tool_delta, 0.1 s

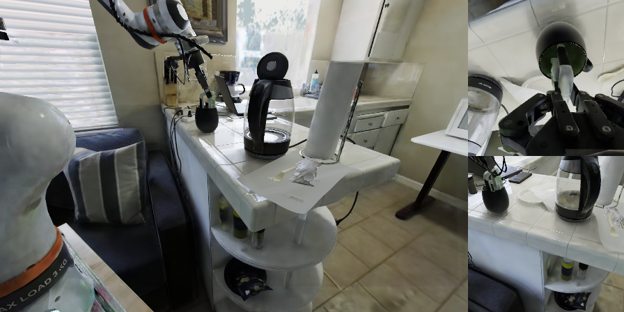R -105 99 839, 37 93 6, -16 0 99, 20. Camera 579, 1 42 91, 100 -2 0

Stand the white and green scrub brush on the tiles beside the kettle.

R477498434498508494480
